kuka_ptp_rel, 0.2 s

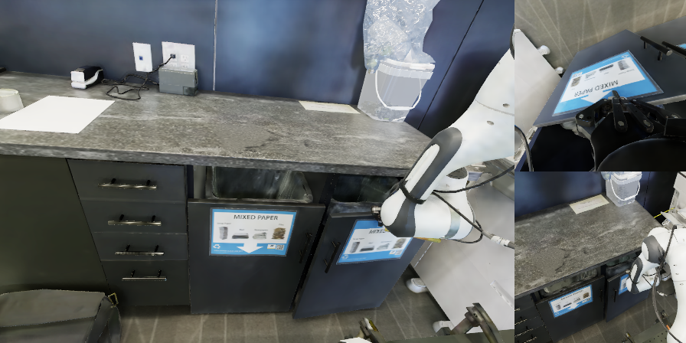R joints -9 52 -5 -124 -5 203 10, 582 -146 -201, 41 -12 -90, 29 96 0, 0. Camera 11 394 344, 83 -14 -54, -9 -99 12

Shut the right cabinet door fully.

PTP_REL {A1 0.83, A2 0.40, A3 -0.35, A4 0.96, A5 0.92, A6 -0.49, A7 -0.14}
